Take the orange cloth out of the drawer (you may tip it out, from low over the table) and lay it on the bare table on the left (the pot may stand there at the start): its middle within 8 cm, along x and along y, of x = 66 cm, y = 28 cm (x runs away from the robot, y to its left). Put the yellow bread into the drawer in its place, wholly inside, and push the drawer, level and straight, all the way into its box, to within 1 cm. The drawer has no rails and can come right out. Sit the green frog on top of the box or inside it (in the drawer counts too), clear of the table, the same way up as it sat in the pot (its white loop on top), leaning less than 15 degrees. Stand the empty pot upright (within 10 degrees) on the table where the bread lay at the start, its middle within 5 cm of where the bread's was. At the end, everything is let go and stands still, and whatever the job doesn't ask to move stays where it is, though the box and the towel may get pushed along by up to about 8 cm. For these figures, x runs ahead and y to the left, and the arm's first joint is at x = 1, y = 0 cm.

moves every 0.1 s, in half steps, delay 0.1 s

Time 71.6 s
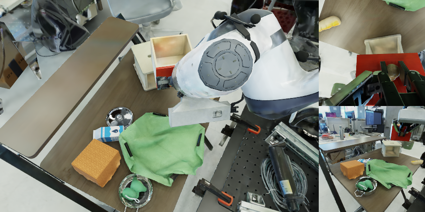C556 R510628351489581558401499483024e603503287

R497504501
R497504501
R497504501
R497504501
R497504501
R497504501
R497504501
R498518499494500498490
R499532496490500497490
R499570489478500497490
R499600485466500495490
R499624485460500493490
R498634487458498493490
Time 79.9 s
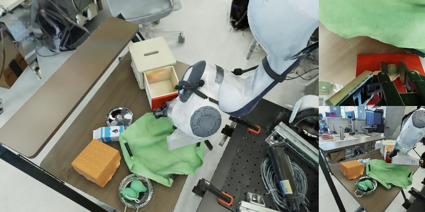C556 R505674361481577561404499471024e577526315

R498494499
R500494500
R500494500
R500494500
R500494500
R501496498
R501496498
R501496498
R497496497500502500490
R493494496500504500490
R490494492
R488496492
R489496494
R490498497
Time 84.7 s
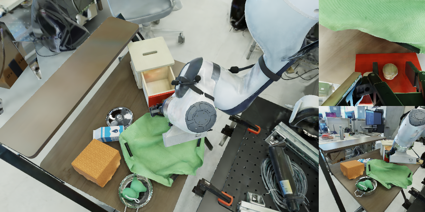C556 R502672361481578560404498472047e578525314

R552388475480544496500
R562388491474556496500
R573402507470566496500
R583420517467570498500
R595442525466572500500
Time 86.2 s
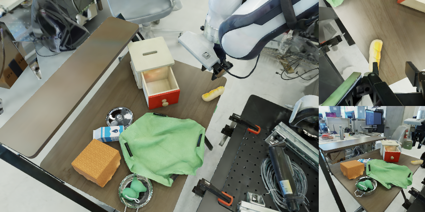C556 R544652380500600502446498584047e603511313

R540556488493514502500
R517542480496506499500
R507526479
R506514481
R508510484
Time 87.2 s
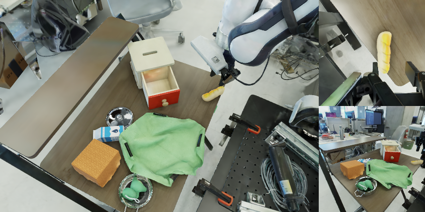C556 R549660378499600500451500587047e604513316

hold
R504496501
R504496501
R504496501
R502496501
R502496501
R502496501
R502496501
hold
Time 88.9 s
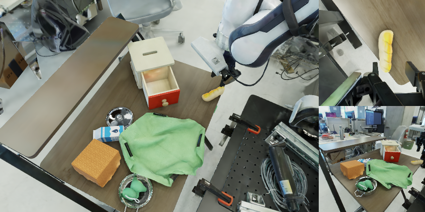C556 R551660378501600500451501587047e604513316

R496566507
R488568511
R483564513503502505500
R480554517503502505500
R480550517503500505500
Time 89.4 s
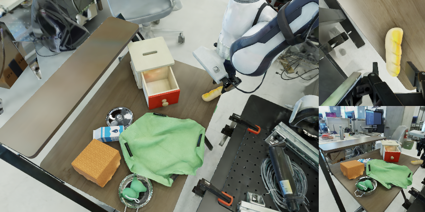C556 R553668377502600499452502588047e602516320

R479548518
R481544519
R481544519
R482538517
R480536517
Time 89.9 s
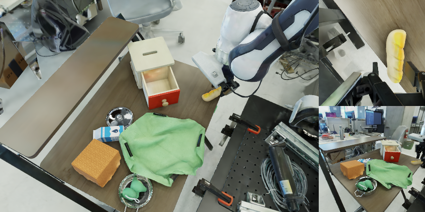C556 R553674377502600499452502588047e600519324

R480536517
R482538517
R482534517
R482530517
R482526515
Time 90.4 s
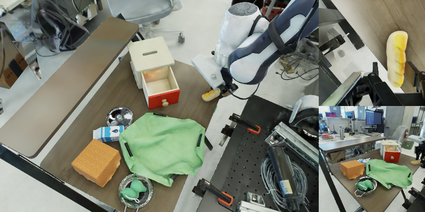C556 R552676377502600499452502588047e599521325

R482522515
R486518512
R491514510
R496508505
hold
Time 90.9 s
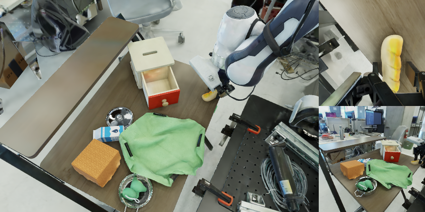C556 R550679379500600500452500588047e598523327

hold
R501494498
R501494498
R501494498
R503494499
R503494499
R503494499
R503494499
R503494499
R503496497
R503496497
R504498495500500500460
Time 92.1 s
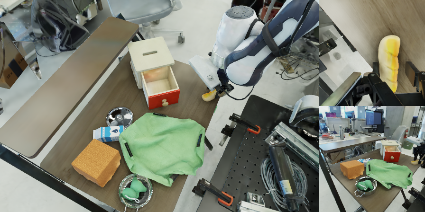C556 R550679380500600500452500588047e597524328

R504498495498500499460
R504498495498500499460
R504498495498500499466
R504500495498500499473
R504500495498500499473
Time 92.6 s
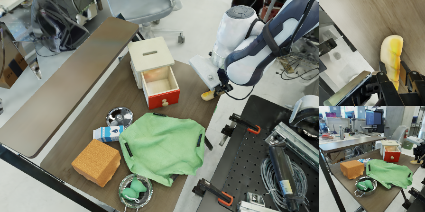C556 R550679380500600500452500588027e598523327

R503482497500500500473
R501464498
R501418498500496500490
R501378498500494500490
R487348496500486500490
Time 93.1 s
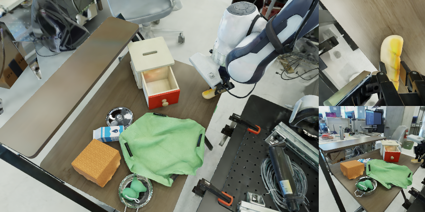C556 R550672380501600501451499587027e599519323

R475334494503482499490
R430372490506470500490
R389414487508460501490
R353462485508452501490
R332492493507448498490
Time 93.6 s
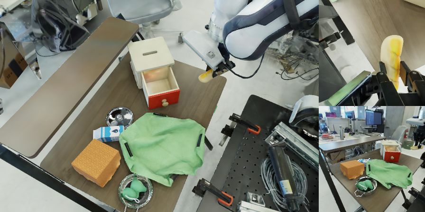C556 R538649378500600507437495577027e601511311

R324506505509446499490
R319514514509446499490
R333520521506452500490
R348522522506456500490
R381522522504466501490
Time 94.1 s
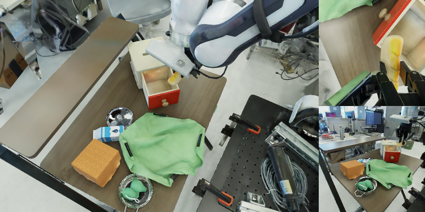C556 R509646376498599513416491554027e593515313

R408522523502474501490
R441520520500484500490
R462518519500490500490
R474516517500494500490
R479516512
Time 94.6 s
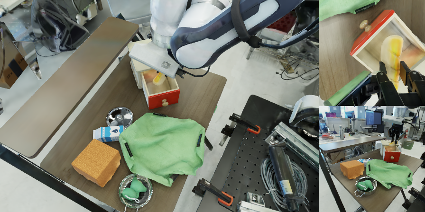C556 R501647377496599515412489546027e588519316

R480516510
R480516510
R482514509
R485512506
R492506504
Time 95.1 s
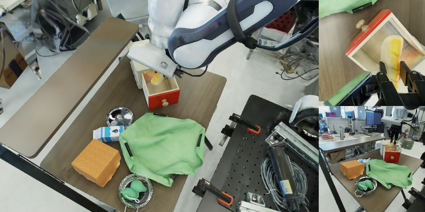C556 R498649378496599514411489545027e587521318

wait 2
R503496499
R503496497
R503496497
R503496497
R505496497
R505496497
R505496497
R505496497
R504510499
R503524499503498499490
R502546501
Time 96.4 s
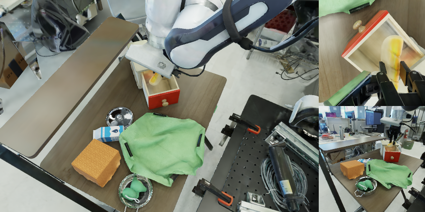C556 R498650379496599514411490544027e586523319

R501564503504498501490
R496574507
R491578510
R487574513503502505490
R483572513503502505490
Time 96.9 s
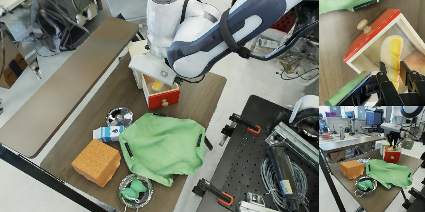C556 R500659379498599515410492542027e583526321

R480568517502504507490
R477568520502504507490
R477562520502504507490
R477556520502502507490
R478540516502502507490
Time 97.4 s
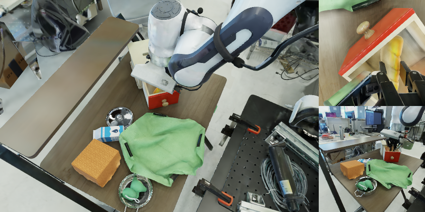C556 R500668380498599515410492542027e580530323

R479528514502502507490
R479520512503502505490
R482516511503502505490
R482514509503502505490
R484516510503504505490
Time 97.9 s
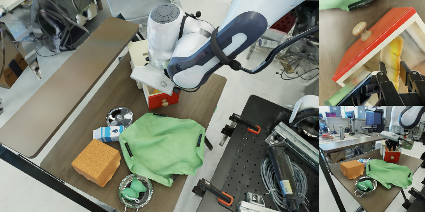C556 R499670380497599515410491542027e579533325

R487516508503504505490
R490512505
R495508503
hold
hold
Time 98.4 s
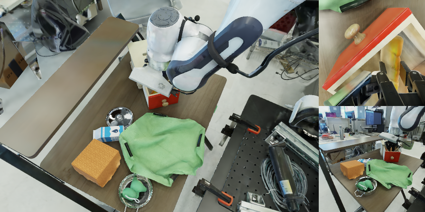C556 R497673381496599516410489543027e578535325

R500494500
R503496499
R503496499
R503496497
R503496497
R503496497
R503496499
R503496499
R503496499500500500514
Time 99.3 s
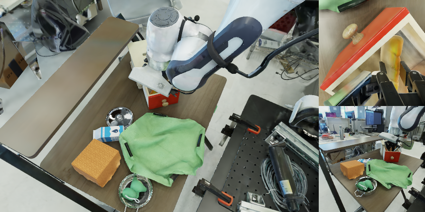C556 R497672382495599516411489543027e577535325

R503496497500500500508
R503496497500500500508
R503496497
R506486496
R506474494
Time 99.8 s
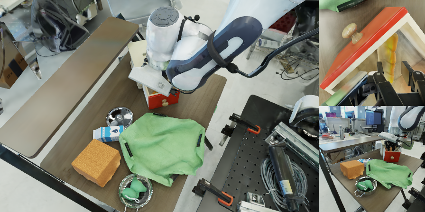C556 R496672382495598517411488543035e578534325

R508460490
R509448486
R511442480
R513440475
R519432462498494493500
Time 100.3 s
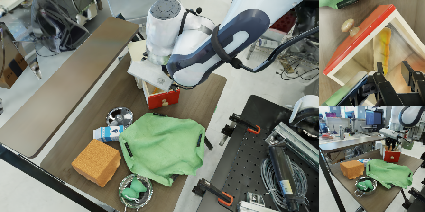C556 R496663382494598519410486542035e580529321

R523424451499490491500
R532436422512472483500
R542452398525454476500
R548470379538442475500
R554482375544438475500
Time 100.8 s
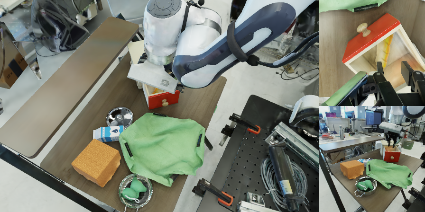C556 R498654373497596527404490527035e582521313

R549498390548438482500
R543512407548438488500
R534528435544444495500
R523542455537450497500
R513538475525464500500
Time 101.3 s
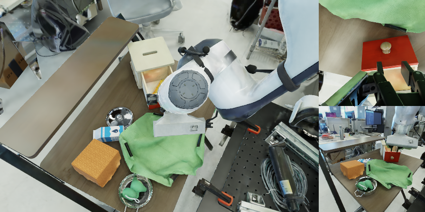C556 R505656354489582557401499483035e582514299

R504532489518474502500
R496522499511486499500
R494516504506494500500
R494510506
R493508508
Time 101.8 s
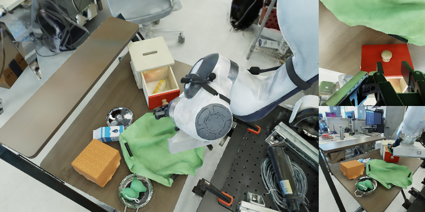C556 R506659351482578560404499473035e580515298

R493508508
R493508508
R494508506
R492508506
R492506506
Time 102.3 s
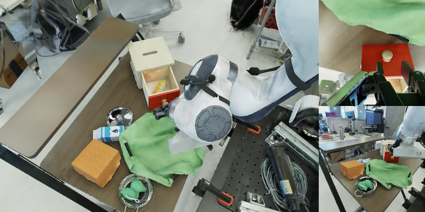C556 R506660352483577561404500473035e579515298

R492504504
R495500503
hold
hold
hold
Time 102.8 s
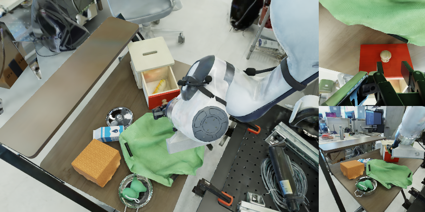C556 R505660352482577562404500473035e578516298

hold
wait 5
R500508506500500500516
R498518514500500500516
R491540533500500500514
R484562548
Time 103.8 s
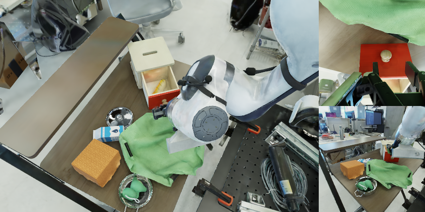C556 R505661353482576562404500472051e577517299

R481572553
R481576553
R482566542
R483554532
R485536520
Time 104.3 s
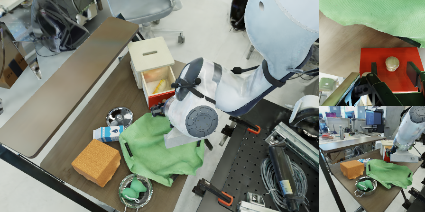C556 R504670362483576563404501473051e572524304

R486524510
R491514503
R494510500495498503500
R496510499495498503500
R496510499493498502500
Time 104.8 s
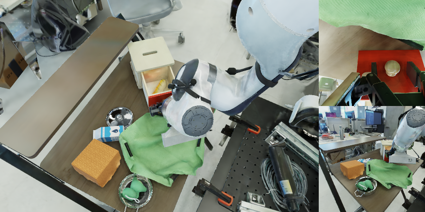C556 R503672363483575564404501473051e570526305

R496510499494500500500
R498508499
R498506499
R497504497
R497502497
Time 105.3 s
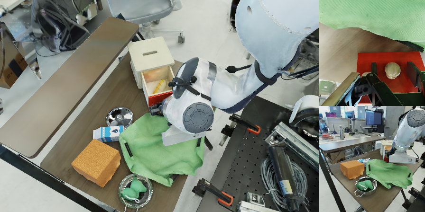C556 R502673363482577562404500473051e570527306

hold
hold
hold
R504498501
R504498499
